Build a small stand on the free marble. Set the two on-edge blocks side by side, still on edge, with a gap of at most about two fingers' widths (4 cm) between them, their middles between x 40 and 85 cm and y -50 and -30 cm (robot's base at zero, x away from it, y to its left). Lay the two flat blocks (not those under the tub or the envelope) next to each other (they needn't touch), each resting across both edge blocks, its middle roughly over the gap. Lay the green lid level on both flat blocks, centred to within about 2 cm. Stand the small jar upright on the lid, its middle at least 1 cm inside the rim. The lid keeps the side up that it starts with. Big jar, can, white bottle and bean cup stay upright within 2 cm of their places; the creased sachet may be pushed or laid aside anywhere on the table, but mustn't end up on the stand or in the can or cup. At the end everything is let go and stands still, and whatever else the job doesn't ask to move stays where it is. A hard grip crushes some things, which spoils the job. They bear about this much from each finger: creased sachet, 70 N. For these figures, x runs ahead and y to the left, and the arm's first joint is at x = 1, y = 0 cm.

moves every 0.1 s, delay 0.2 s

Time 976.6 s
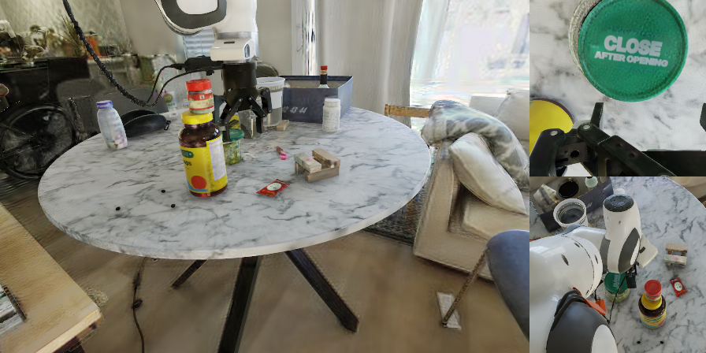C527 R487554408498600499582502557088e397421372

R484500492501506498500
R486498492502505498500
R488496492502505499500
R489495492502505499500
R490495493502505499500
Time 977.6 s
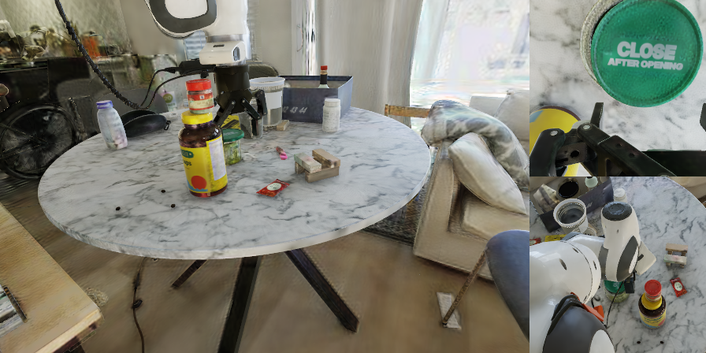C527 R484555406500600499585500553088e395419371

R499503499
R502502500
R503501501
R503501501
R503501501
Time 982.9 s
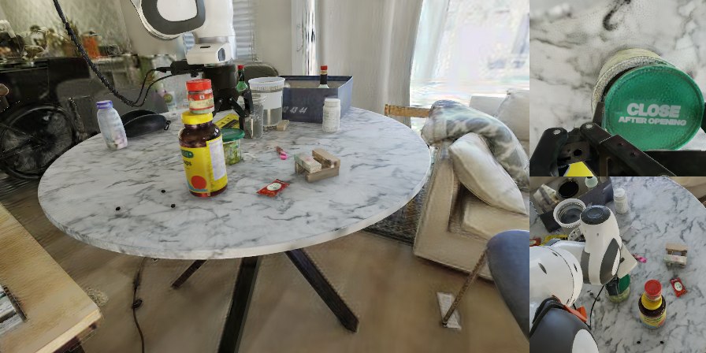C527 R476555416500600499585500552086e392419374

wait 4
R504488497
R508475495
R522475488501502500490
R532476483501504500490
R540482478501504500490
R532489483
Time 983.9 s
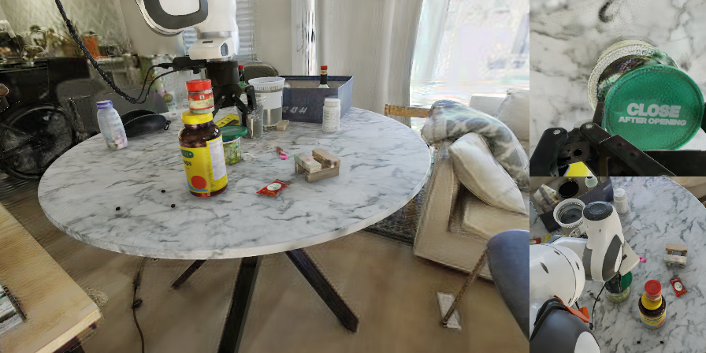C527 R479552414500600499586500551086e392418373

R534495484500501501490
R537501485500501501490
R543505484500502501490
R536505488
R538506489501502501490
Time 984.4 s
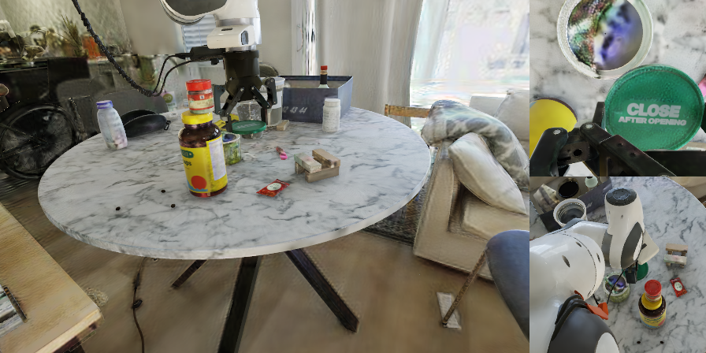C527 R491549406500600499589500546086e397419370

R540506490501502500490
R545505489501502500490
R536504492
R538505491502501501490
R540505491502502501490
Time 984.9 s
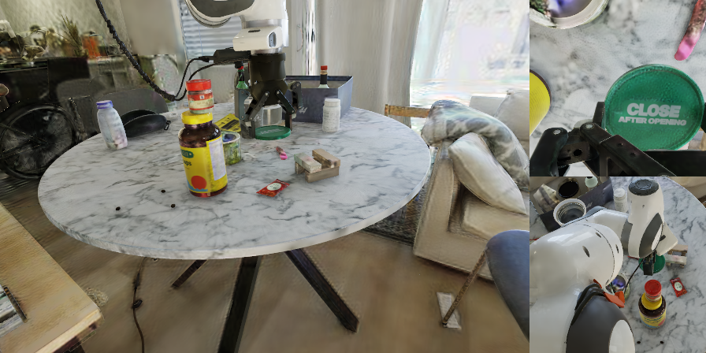C527 R504550398501600498591500541086e404425371

R544505489502502501490
R537505493
R534509495502500500490
R530512498503500500490
R527513500
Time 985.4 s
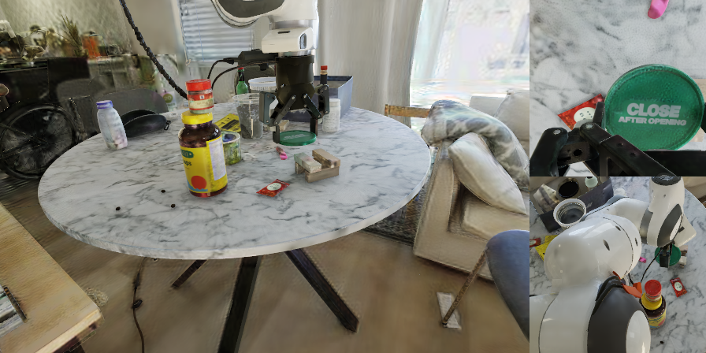C527 R517552391500600497593501537086e412432371

R525512501503500501490
R520509502
R515509505
R511509507502498500490
R508509509503498500490
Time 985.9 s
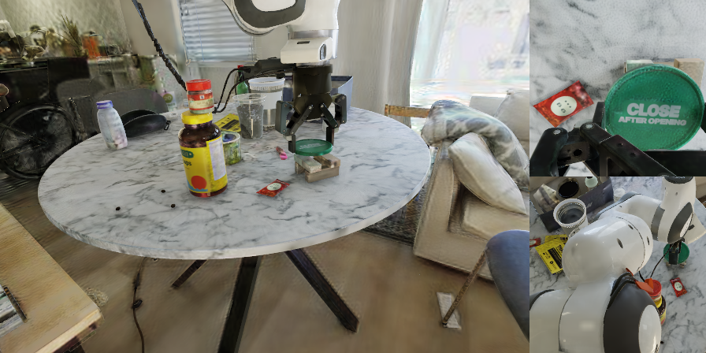C527 R524556388500600497594501535086e417438370

R507509509503498500490
R507509508503498500490
R508509507503498500490
R508507506503498499490
R507504507503498499490
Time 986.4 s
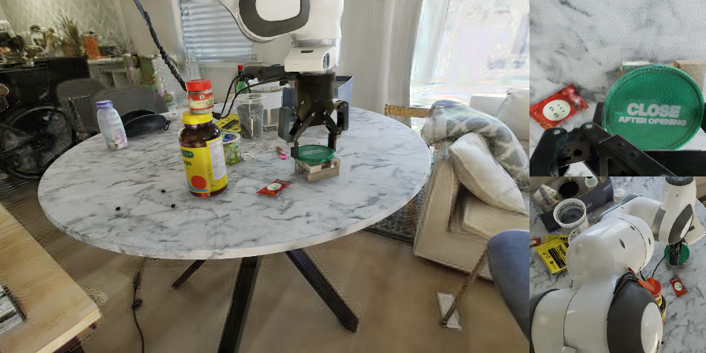C527 R525559388499600497594502535086e419441371

R507502507503498499490
R507500508503498499490
R507500507503498499490
R507500507503498499490
R506500506503499499490
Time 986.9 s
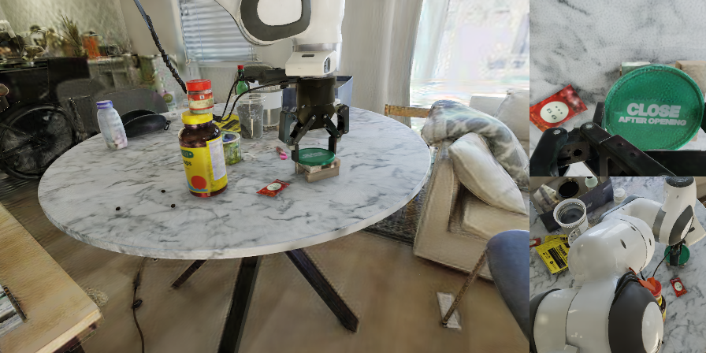C527 R525561388499600497594502535086e419442371

R504501504
R503501502
hold
hold
hold
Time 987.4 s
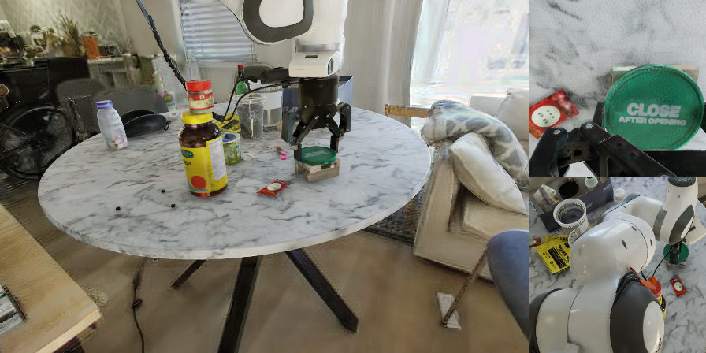C527 R526561390499600500593501536086e420443371

hold
R500500500500500500514
hold
R500499499
R500499499
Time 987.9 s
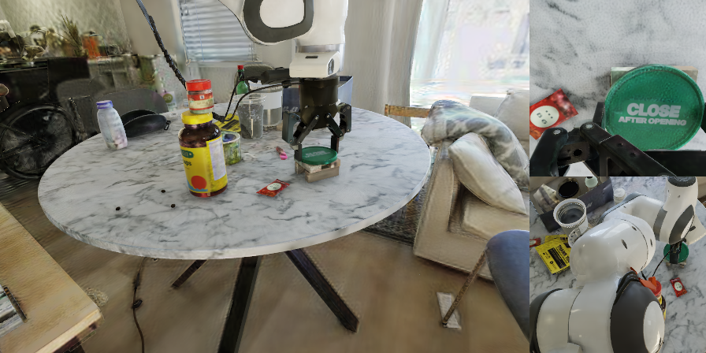C527 R527561390500600500593500536087e420443371

hold
R499500500
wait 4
R498486499
R496473498
R495451498
R494432497
R488420495
R483416494497500502500
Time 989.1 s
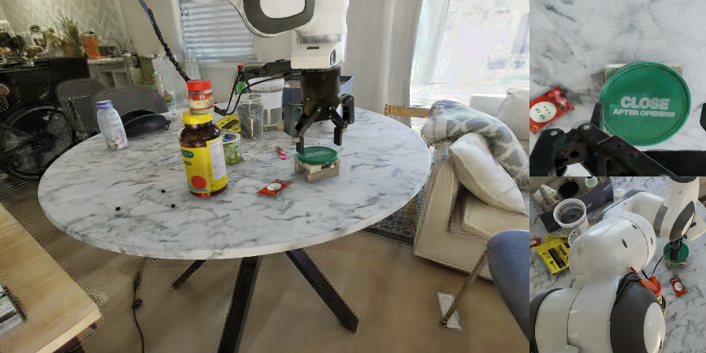C527 R528555391501600502593498536088e419441370

R469422491497500502492
R455431488497501503492
R443450485497502503493
R436464483497503504500
R433474482497503504500
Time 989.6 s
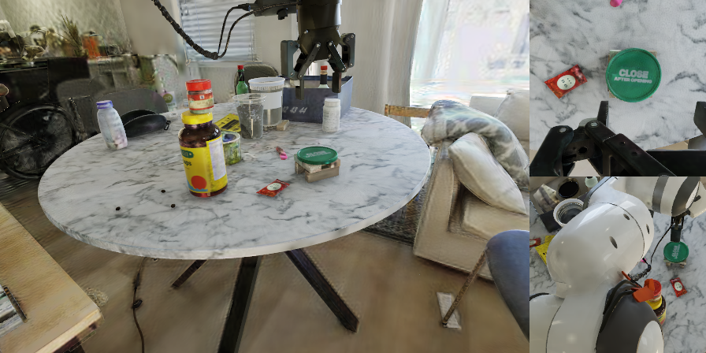C527 R526527390503600502592497539080e410427366

R446484484497504503500
R447485484498504502500
R448484484498503501500
R445481483498503500500
R454485486499503500500
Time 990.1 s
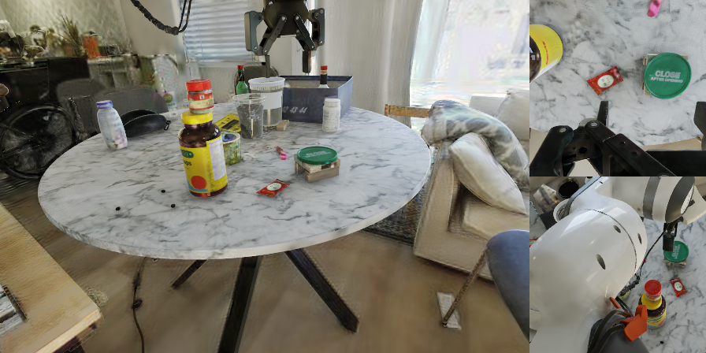C527 R510517387500600501592500539080e398415360

R451483487500503500500
R449483486500503500500
R445482485499503500500
R454486488
R452486488
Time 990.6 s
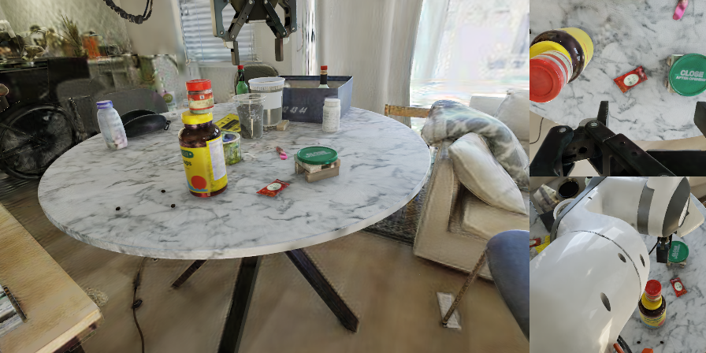C527 R497511384500600499592500538080e388407351

R453487487
R453489487
R455489489
R463493491
R468501493
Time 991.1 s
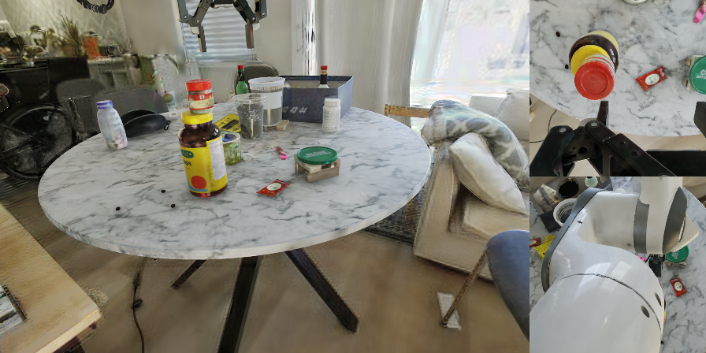C527 R485505381501600499592500538080e379401338

R473508493
R476513494
R480514494
R483513495
R484511495
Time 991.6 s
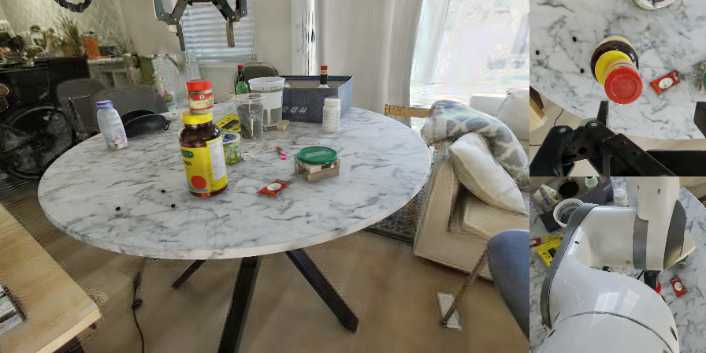C527 R477505379500600500592500538080e374400331

R485510495
R485509495
R486507496
R488505496
R490503496
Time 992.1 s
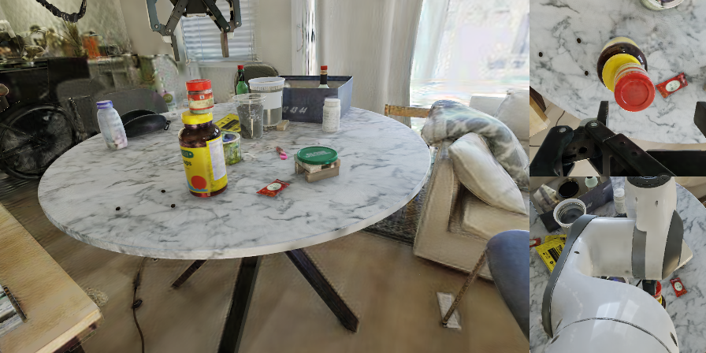C527 R475509379500600500592500538080e373400330

R491502496
R492502496
R492502498
R494501499
R497500500
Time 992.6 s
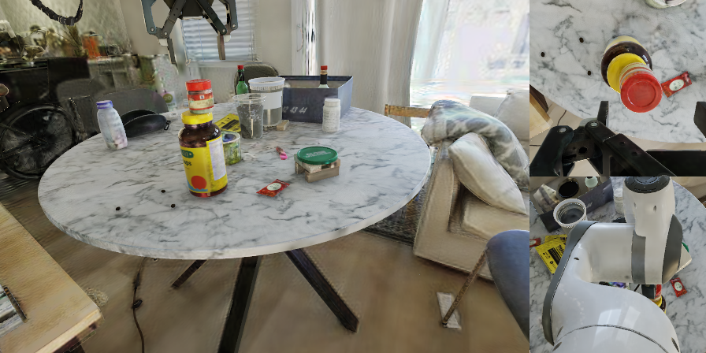C527 R473509378500600499593500537080e373400329

hold
hold
R502501499
R502501499
R502501499
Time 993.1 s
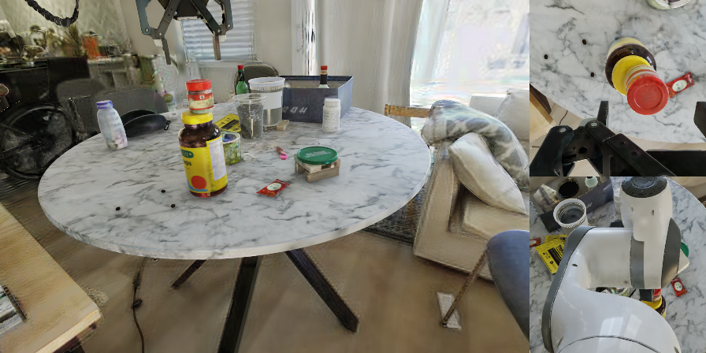C527 R472509378500600499593500536080e372400327

hold
hold
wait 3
R504512502
R505521503
R505522503
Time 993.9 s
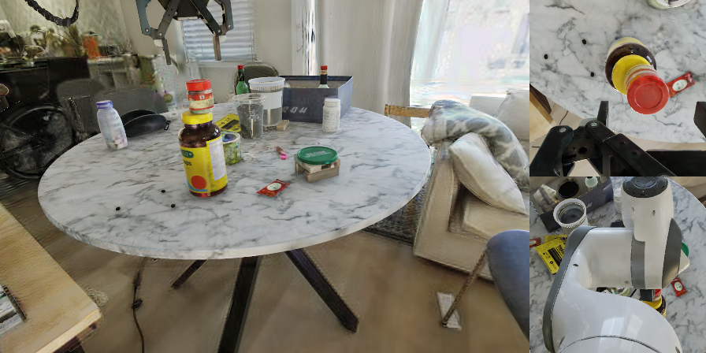C527 R472510378500600500593500536080e372400328

R503524503
R501522503
R500521503
R499518503503499502500
R499514503503499502500
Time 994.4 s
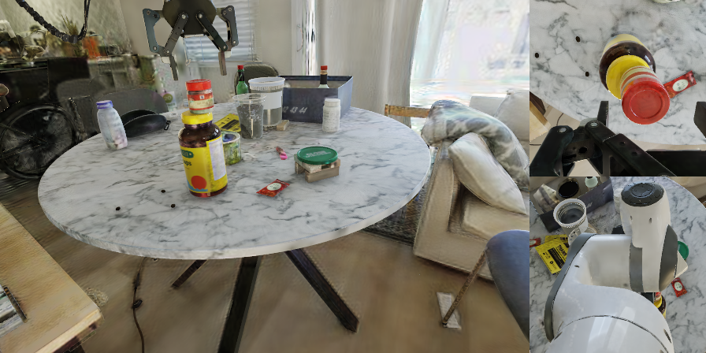C527 R473516378502600497593499536080e374400332

R498511503503499502500
R497510502502499502500
R495511502502499502500
R495512502503499502500
R495511502503499502500
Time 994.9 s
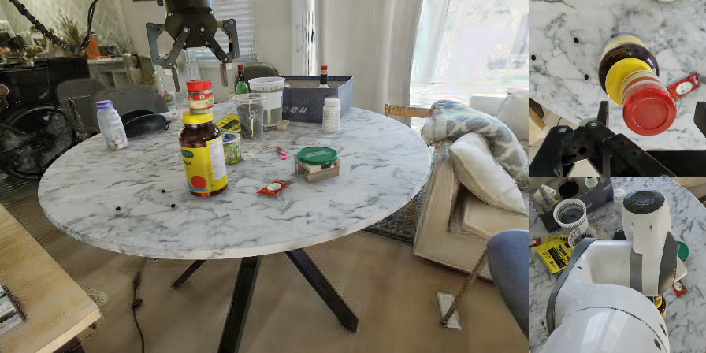C527 R473521378501600497594500535080e376400334

R496508502503499501500
R498505503502499501500
R498503503502499501500
R498502503502499502500
R498502503502499502500
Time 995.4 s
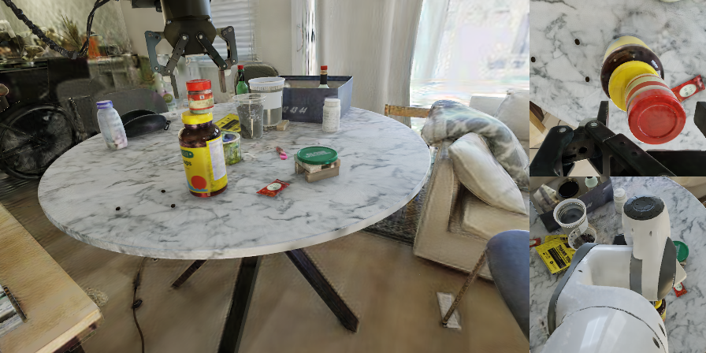C527 R472523377501600498594500535080e376400334

R498502502
R499502501
hold
hold
hold
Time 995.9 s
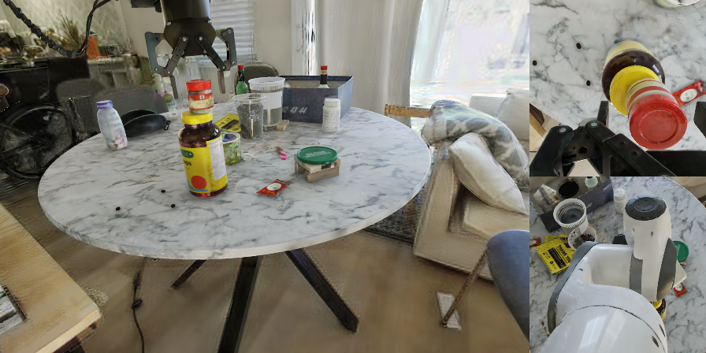C527 R472523378500600499593500536080e376401335

R501499499
R502499499
R501499499
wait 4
R501499500500500500460
R501499500500500500460
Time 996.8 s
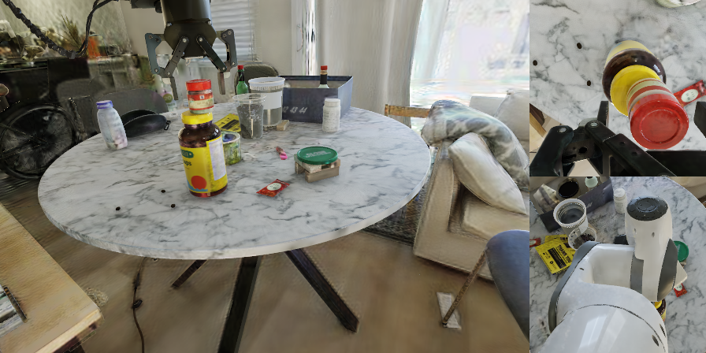C527 R472524378500600500593500536080e376401335

R500499500500500500460
R500500500500500500460
R500500500500500500460
R499500500500500500460
R499500500500500500460
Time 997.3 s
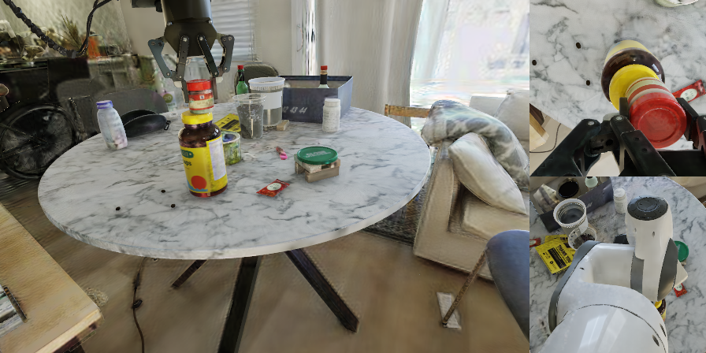C527 R472523378500600500593500536047e376401335

R499500500500500500460
R499500500500500500460
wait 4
R506489501
R513478503
R527480506
R538486508
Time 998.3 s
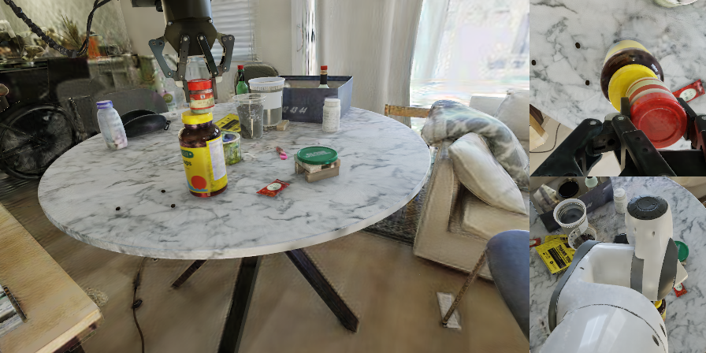C527 R473523378500600500593500536046e377401336

R542496508
R546510507
R547520507497499501490
R547526507496499501490
R548528508496499501490
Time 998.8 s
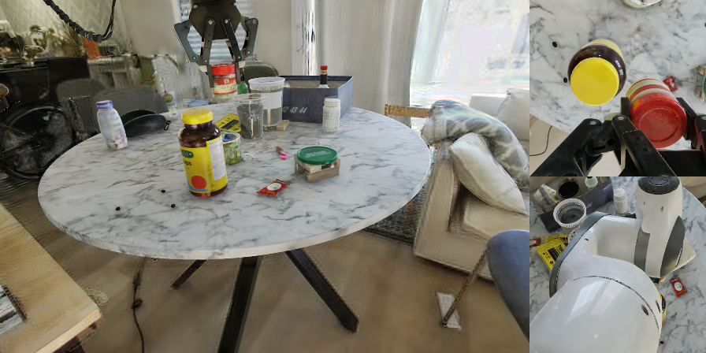C527 R484519381501600503593498536046e382403342

R550528509497500501490
R549527510
R550526509
R549525509
R549524510
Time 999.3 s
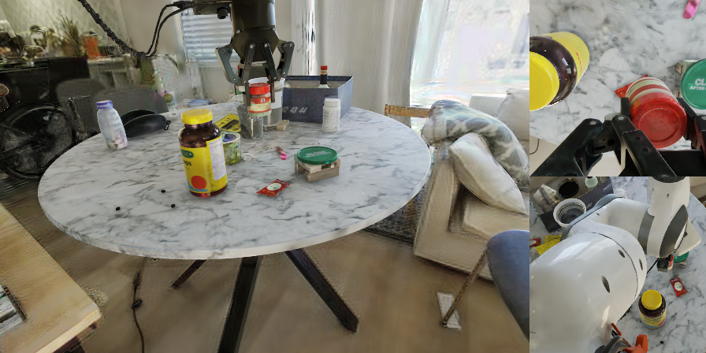C527 R500528384501600501593499536046e394411357

R548525510
R548526511
R546525511
R535517509
R529516507
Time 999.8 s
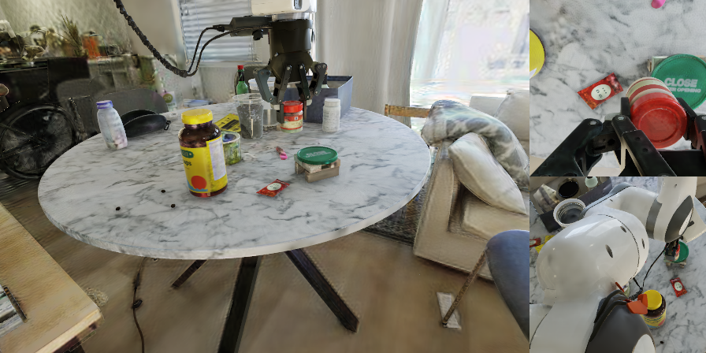C527 R516539387500600500594500535046e407424366

R524515507
R521514507
R519513506
R515510505
R512508504
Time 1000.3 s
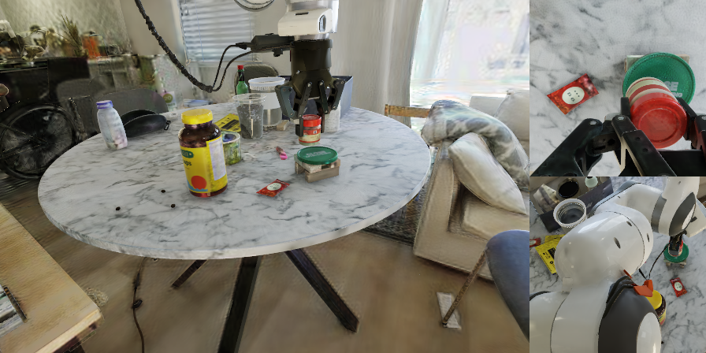C527 R523546388500600500593500536046e414433369

R508507504
R506506503
R505506503
R506506503
R506506503
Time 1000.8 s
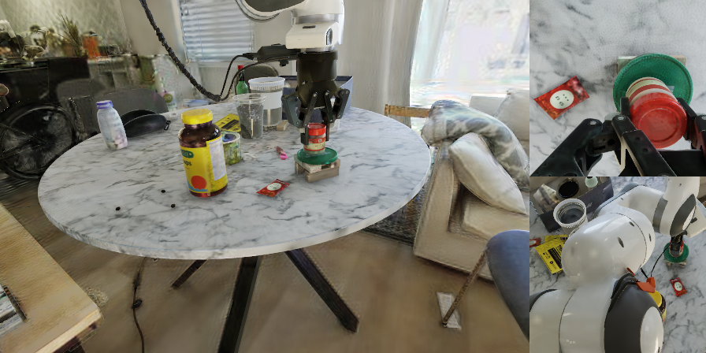C527 R525550389499600499593501536046e417437369

R506503503
R506500503
R506499502
R505499502
R505499502
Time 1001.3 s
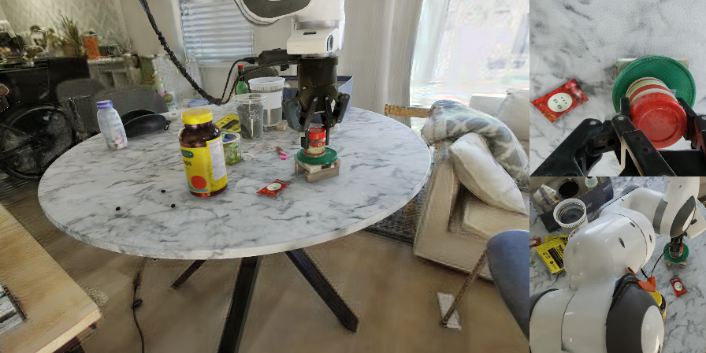C527 R526552389499600499593501536046e418438370

R503500501
R502500501
hold
hold
hold
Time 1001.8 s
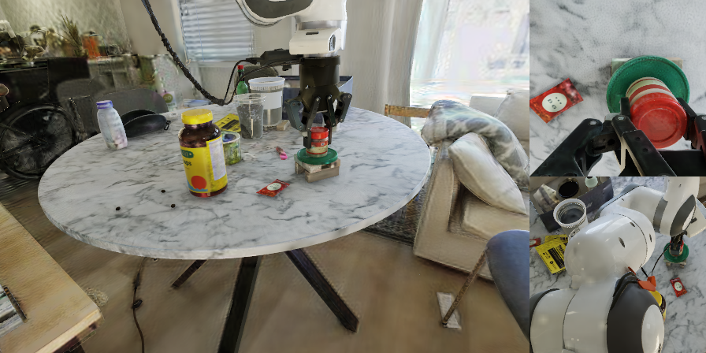C527 R527552390500600500593500536046e418439370

hold
R499499499500500500540
R499499499500500500540
R499499499500500500540
R499499500500500500536
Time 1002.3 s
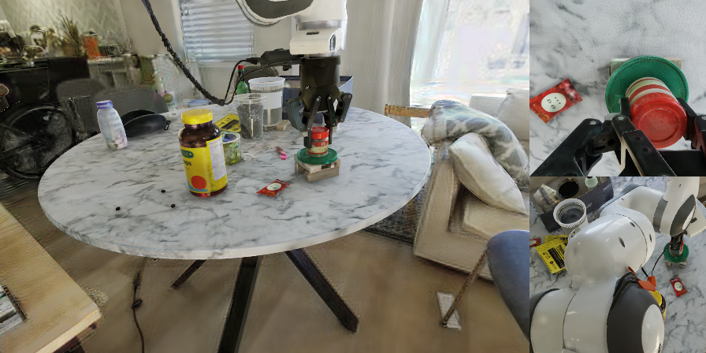C527 R527552390500600500593500536049e418439370

R499499500500500500526
R499499500500500500517
R499499500500500500508
hold
hold
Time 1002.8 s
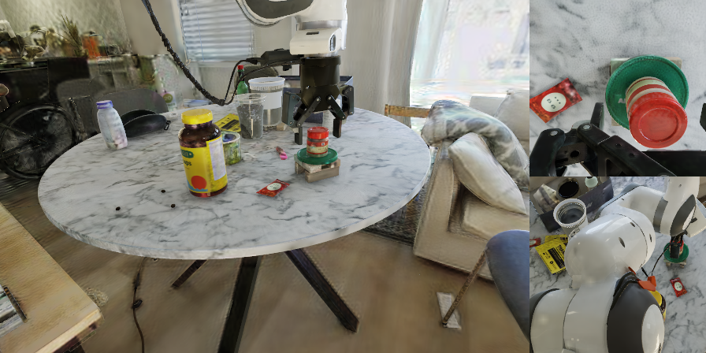C527 R527552390500600500593500536088e418439370

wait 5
R497489499
R496479499
R494462498
R491449496
R485443493
R478443490
R479462490
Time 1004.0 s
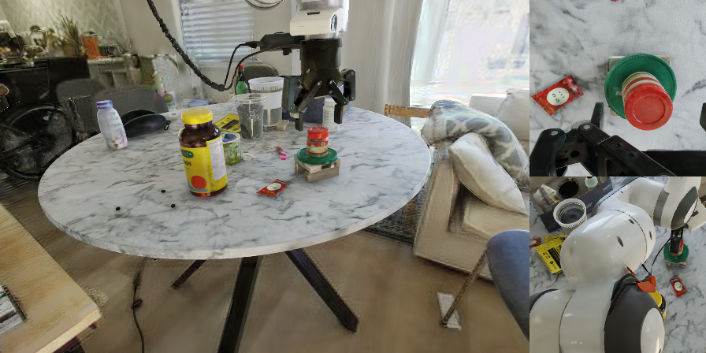C527 R527543390500600502593499536088e416435369

R482480491
R486494492497500501500
R490502491496500501500
R492503492496500500500
R494501493496500500500
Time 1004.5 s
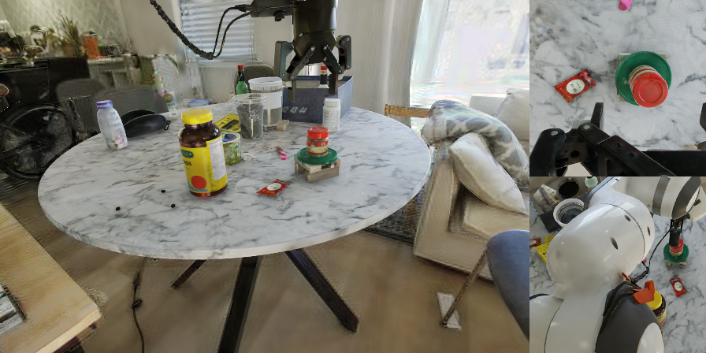C527 R524530390500600503593499537088e411428366

R496499495497501500500
R498497497
R499497498
hold
hold
